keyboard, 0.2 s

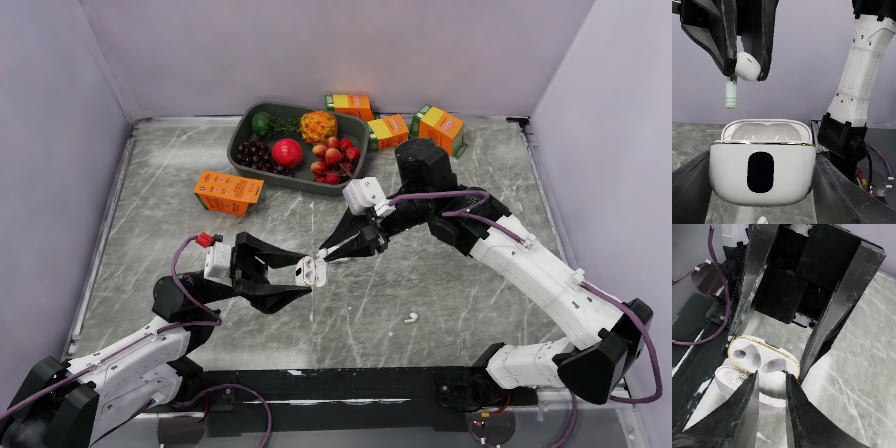R -7 615 334, -91 18 -36, -40 -21 89, 17. L -50 666 321, 91 -41 6, 6 -1 -100, 54. Camera 961, 1 85 53, 100 -1 0

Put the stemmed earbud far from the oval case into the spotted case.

R> f1 x7 L> x41
